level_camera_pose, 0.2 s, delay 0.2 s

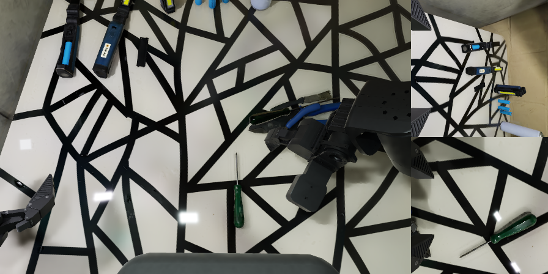R 176 785 160, -8 100 4, -87 -9 49, 85. L -336 674 124, 21 56 80, 96 1 -26, 108. Camera 846, -1 97 25, 100 1 0
R544696290492600504413491549085 L416669281521556580596501474108

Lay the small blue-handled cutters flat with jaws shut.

R554697301491599511428486568099
